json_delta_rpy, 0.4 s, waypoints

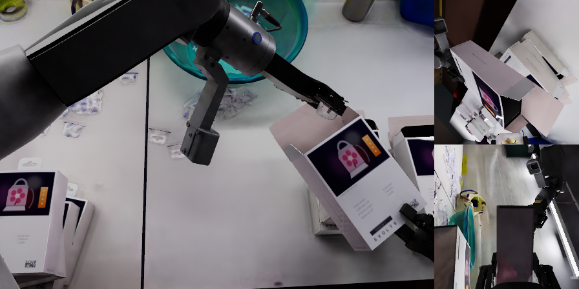R 234 -189 235, 66 72 19, -12 -14 98, 48. L 382 -76 319, -15 -75 -65, 64 43 -64, 39. Camera 124 95 803, 38 -3 -92, -5 -100 1

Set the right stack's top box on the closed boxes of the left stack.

{"right": {"position": {"x": -0.9, "y": 4.1, "z": 8.4}, "rotation": {"roll": 0.6, "pitch": -1.7, "yaw": 5.0}, "grip": 0.08}, "left": {"position": {"x": -10.5, "y": 20.0, "z": 8.5}, "rotation": {"roll": -3.2, "pitch": -3.6, "yaw": -4.4}, "grip": 0.45}}
